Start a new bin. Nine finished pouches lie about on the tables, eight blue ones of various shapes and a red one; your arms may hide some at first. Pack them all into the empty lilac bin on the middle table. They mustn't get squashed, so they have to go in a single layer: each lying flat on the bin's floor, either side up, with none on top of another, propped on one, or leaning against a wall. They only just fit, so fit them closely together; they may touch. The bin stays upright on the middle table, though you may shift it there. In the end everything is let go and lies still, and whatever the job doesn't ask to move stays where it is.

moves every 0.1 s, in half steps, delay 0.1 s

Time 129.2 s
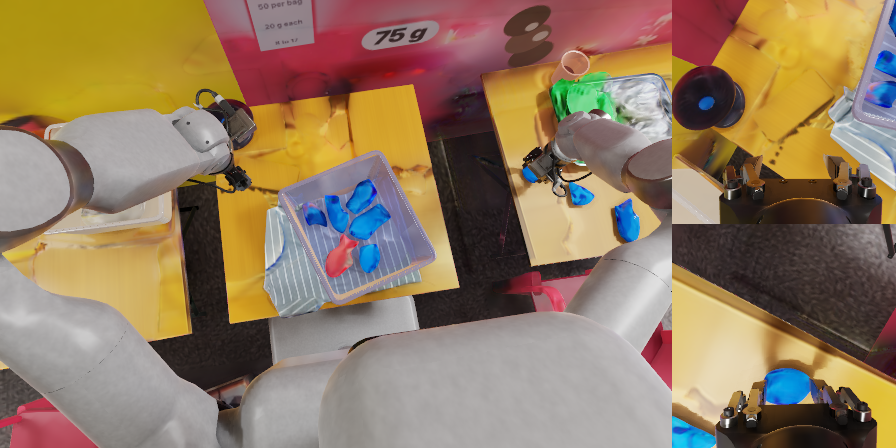C577 R637780354510599507437500578045e620633294 L443722333497598520566517427068e426573270

R500500500500500500481
R500478500
R500456500
R485440494500504502490
R470438484500508502490
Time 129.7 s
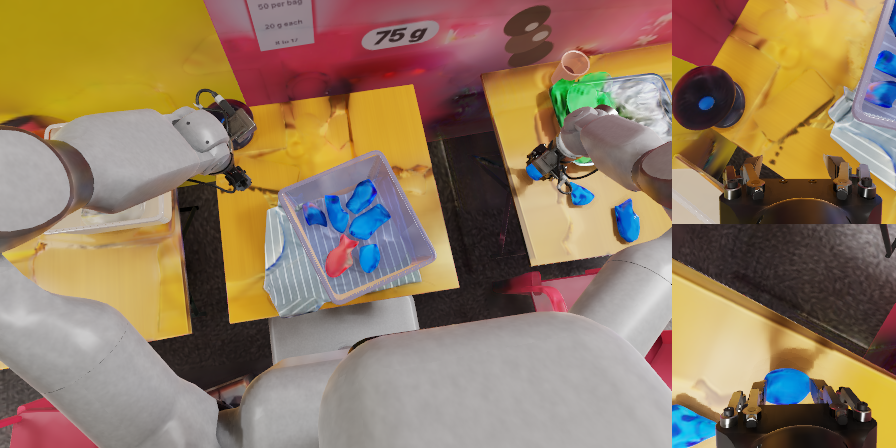C577 R637774354510599507438500579045e622628291 L443722333497598520566517427068e426573270

R440434469500516502490
R416432453500522502490
R399436447499524504490
R399440445499524504490
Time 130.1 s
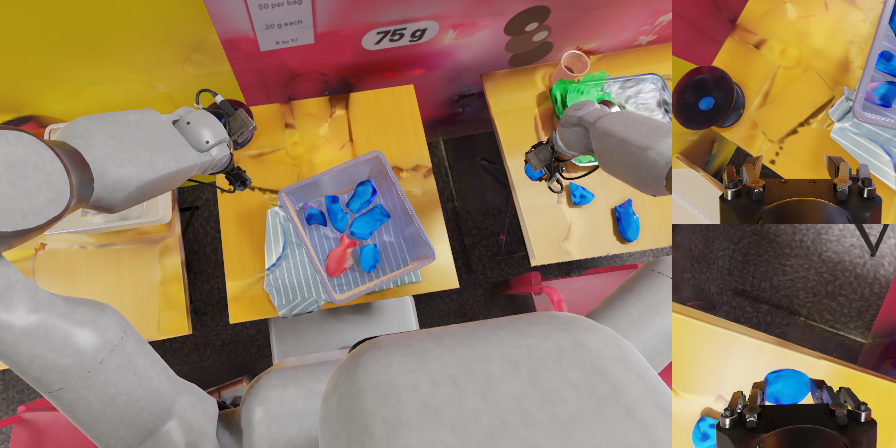C577 R627759348512599506451500587045e629617284 L443722333497598520566517427068e426573270

R436466467499512504490
R471492488
R499502496
hold
